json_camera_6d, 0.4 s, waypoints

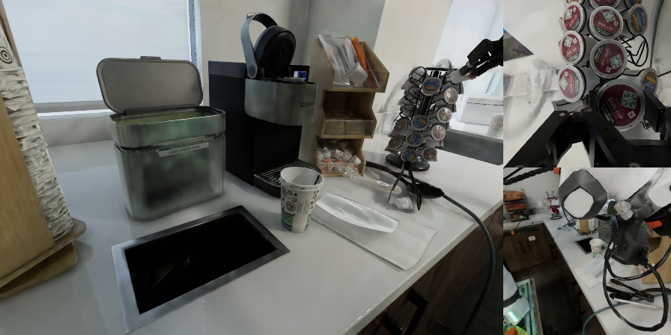R 618 -271 682, -16 34 93, -98 3 -19, 49. Camera 340, 5 -91 -41
{"arm": {"position": [0.618, -0.271, 0.682], "rotation": [0.094, 0.940, -0.328, -0.982, 0.033, -0.185], "gripper": 0.049}}

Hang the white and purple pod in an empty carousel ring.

{"arm": {"position": [0.618, -0.272, 0.686], "rotation": [0.095, 0.940, -0.328, -0.983, 0.036, -0.182], "gripper": 0.008}}
